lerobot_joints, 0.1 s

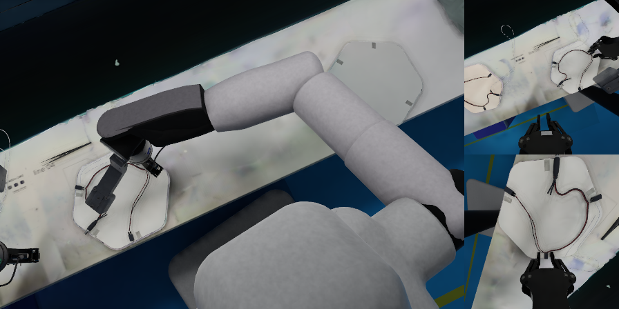R joints 68 -1 -99 -63 5 47 64, 388 82 28, -1 0 -100, 95 30 -1, 26. L joints -126 74 144 -109 -90 68 -3, 336 368 153, 0 0 -100, -50 -86 0, 17. Camera 110 37 1093, 18 -12 -98, -56 -83 0
{"right_j1.pos": 68.1, "right_j2.pos": -0.8, "right_j3.pos": -98.6, "right_j4.pos": -63.5, "right_j5.pos": 4.6, "right_j6.pos": 47.4, "right_j7.pos": 64.0, "right_grip.pos": 37, "left_j1.pos": -125.8, "left_j2.pos": 74.2, "left_j3.pos": 144.4, "left_j4.pos": -109.0, "left_j5.pos": -90.5, "left_j6.pos": 68.1, "left_j7.pos": -2.7, "left_grip.pos": 24}

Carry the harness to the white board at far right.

{"right_j1.pos": 68.1, "right_j2.pos": -0.9, "right_j3.pos": -98.6, "right_j4.pos": -63.3, "right_j5.pos": 4.5, "right_j6.pos": 47.5, "right_j7.pos": 64.0, "right_grip.pos": 32, "left_j1.pos": -125.8, "left_j2.pos": 74.2, "left_j3.pos": 144.4, "left_j4.pos": -109.0, "left_j5.pos": -90.5, "left_j6.pos": 68.1, "left_j7.pos": -2.7, "left_grip.pos": 25}
